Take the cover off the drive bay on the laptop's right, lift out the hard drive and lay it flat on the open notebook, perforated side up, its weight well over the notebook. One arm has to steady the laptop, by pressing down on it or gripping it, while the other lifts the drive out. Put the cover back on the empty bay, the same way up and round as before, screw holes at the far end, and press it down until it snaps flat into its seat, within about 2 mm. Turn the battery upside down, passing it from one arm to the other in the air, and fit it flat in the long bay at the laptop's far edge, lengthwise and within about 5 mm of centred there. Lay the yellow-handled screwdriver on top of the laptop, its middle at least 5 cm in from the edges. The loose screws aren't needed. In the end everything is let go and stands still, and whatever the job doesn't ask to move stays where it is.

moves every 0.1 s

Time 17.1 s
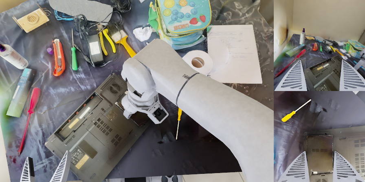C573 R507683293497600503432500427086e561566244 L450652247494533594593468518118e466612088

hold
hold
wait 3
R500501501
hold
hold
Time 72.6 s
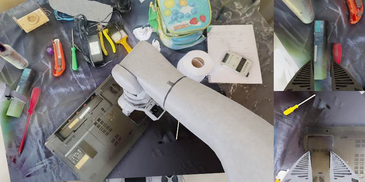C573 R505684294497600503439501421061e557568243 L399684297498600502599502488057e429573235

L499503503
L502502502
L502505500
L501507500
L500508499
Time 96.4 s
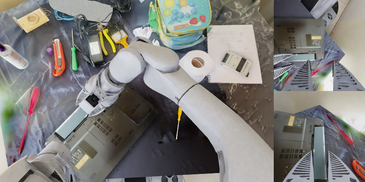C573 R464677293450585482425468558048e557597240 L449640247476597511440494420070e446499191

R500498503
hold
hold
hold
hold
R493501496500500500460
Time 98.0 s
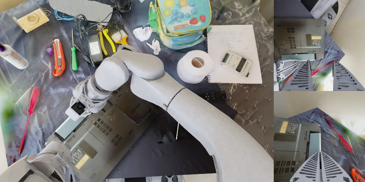C573 R454677289449585483426467558001e555595240 L449640247476597511440494420070e446499191

R502508498500500500505
R502507498499500499505
R502506498499499499505
R501504497500499500505
R500502496500499500505e504500501
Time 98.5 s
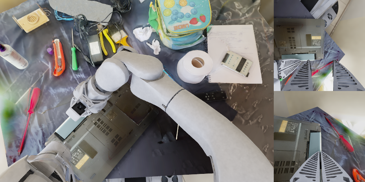C573 R454679289449584483426467558001e555596240 L449640247476597511440494420070e446499191

R502502498500500500505
R502502500500500499505
R502502500500500500505
R501501499500500500505
R500501498500500500505
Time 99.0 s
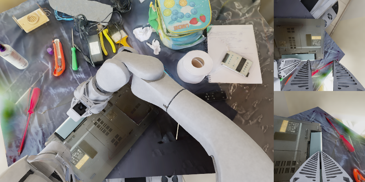C573 R455679289449585483426467558001e556596240 L449640247476597511440494420070e446499191

R500500500500500500505
R501500501500500500505
R500500499500500500505
R499500498500499500505
R500500500500500500505
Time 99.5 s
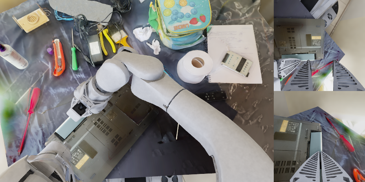C573 R455679289450585483426467558001e556596240 L449640247476597511440494420070e446499191

R500500500500500500505
R499500499500500500505
R500500501500500500505
R500502501500500500505
R500504499500500500505
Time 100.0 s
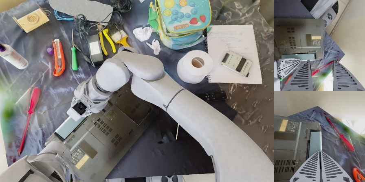C573 R455679289450585483426467558001e555596240 L449640247476597511440494420070e446499191

R499504498499500500505
R500505499500500500505
R500504499500500500505
R500503499500500500505
R501502499500500500505
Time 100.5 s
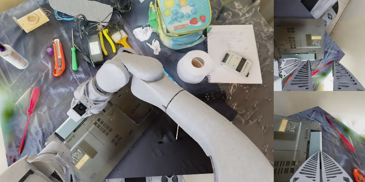C573 R454680289449584483426467558001e555597239 L449640247476597511440494420070e446499191

R501502499500500500505
R501503499499500499505e496503498
R501503500499500499505e495503498
R500504500500500500505
R500503500501500500505
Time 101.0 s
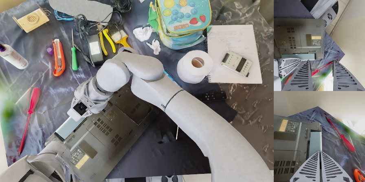C573 R454680289449584483426467558001e554597239 L449640247476597511440494420070e446499191

R501501500500500499505
R501499500500500499505
R500499500500500500505
R500501499500500500505
R500502501500501500505
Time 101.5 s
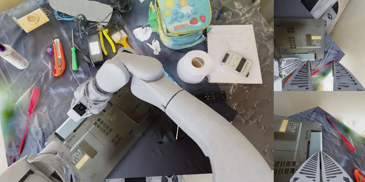C573 R454680288449584483425467558001e554597239 L449640247476597511440494420070e446499191

R501504501500500500505
R501504501500500499505
R501504501500501499505
R501502501500501500505
R501500501500501500505
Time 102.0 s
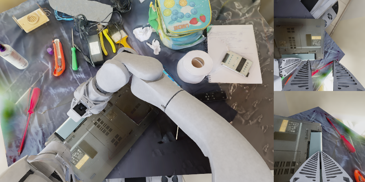C573 R454680288449584482425467558001e554597239 L449640247476597511440494420070e446499191

R501499501500501499505
R500500500500500500505
R500500500500500500505
R500500500500500500505
R500500499500500500505
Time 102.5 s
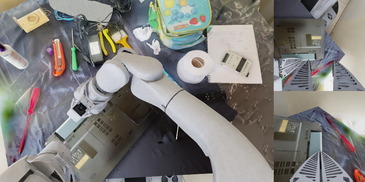C573 R454680288449584483426467558001e555597239 L449640247476597511440494420070e446499191

R500500500500500500505
R501500501500500500505
R500500501500500500505
R499500499500500500505
R499500498500500500505
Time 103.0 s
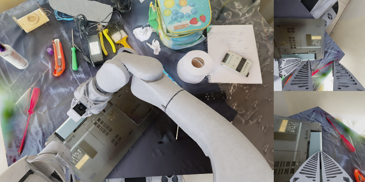C573 R454680288449584482426467558001e555597239 L449640247476597511440494420070e446499191

R500500499500500500505
R501500502500500500505
R501500502500500500505
R498500498500500500505
R498500497500500500505
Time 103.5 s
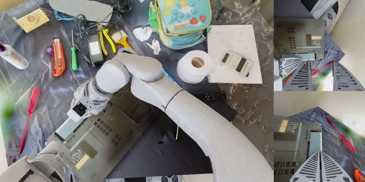C573 R454680288449584483426467558001e555596239 L449640247476597511440494420070e446499191

R500500500500500500505
R502500503500500500505
R501500502500500500505
R499500499500500500505
R499500499500500500505
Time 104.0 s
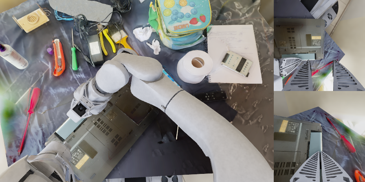C573 R454680288449584482425467558001e555596239 L449640247476597511440494420070e446499191

R501499501500500500505
R501499502500500500505
R500500501500500500505
R499501499500500500505
R499503498500500500505
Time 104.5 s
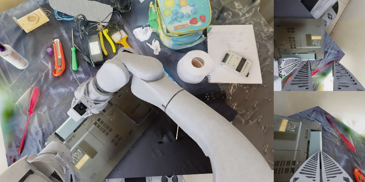C573 R455680289449585483426467558001e554597239 L449640247476597511440494420070e446499191

R499505499500500500505
R499504499500500500505
R499503498500500500505
R499502499
R499501499
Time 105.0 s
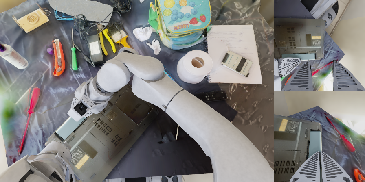C573 R455680289449584483426467558002e555597239 L449640247476597511440494420070e446499191

R499500498
hold
R500502500
R502503503
R502505501
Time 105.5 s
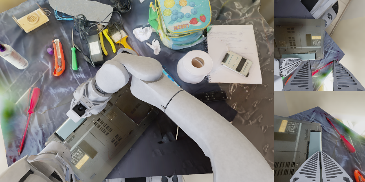C573 R454680288449584483426467558002e555597239 L449640247476597511440494420070e446499191

R501506500
R501506501
R502505501
R502502500
R502500501
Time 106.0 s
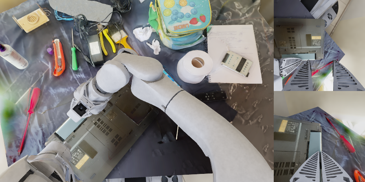C573 R454680288449584483426467558002e555597239 L449640247476597511440494420070e446499191

R502500501e499500500
R502502500
R501502500
R501504500
R501505500
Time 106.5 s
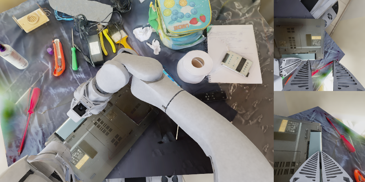C573 R454680288449584483426467558002e555597239 L449640247476597511440494420070e446499191

R501505500
R500500500
hold
R501500500
R501499500
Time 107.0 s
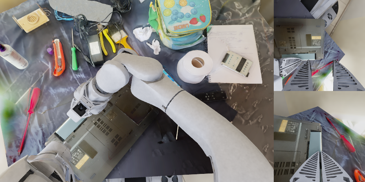C573 R454680288449584483426467558002e555597239 L449640247476597511440494420070e446499191

R501498501
R502499502
R502499502
R501499502
R501499503
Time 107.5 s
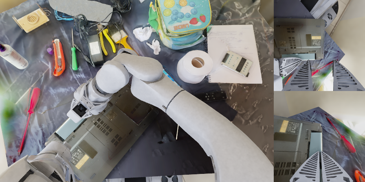C573 R454680288449584483425467558002e555597240 L449640247476597511440494420070e446499191

R501499503
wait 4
R500501500
R501503499
R502504498
R502505498
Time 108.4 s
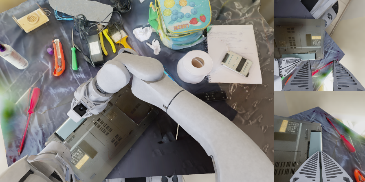C573 R454680288449584483426467558002e556597240 L449640247476597511440494420070e446499191

R504507499
R505507499
R505508498
R505509498
R505509498
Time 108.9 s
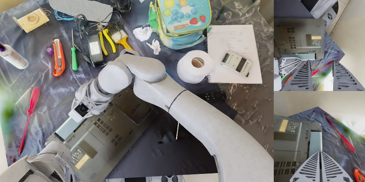C573 R455681288448584483426466558002e557597240 L449640247476597511440494420070e446499191

R505508498
R504508498
R504507498
R504507499
R504507499
R504506498
R504506498
R504505499
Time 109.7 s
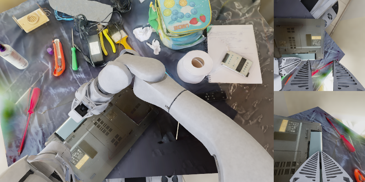C573 R455681288448584483426466559002e557597240 L449640247476597511440494420070e446499191

R504506499
R504506498
R504506498
R504506499
R504506499
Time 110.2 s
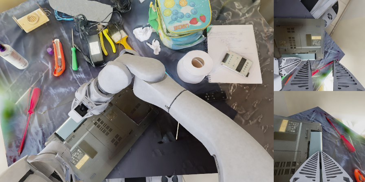C573 R455681288448584483426466559002e557597240 L449640247476597511440494420070e446499191

R504506498
R500500500500500500500
hold
R501500499
hold
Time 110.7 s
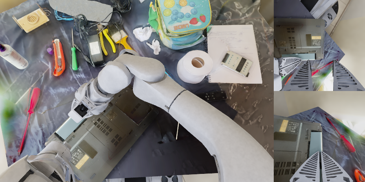C573 R455680288448584483426466558002e557596240 L449640247476597511440494420070e446499191

hold
hold
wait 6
R498497503
R495494505
R492494503
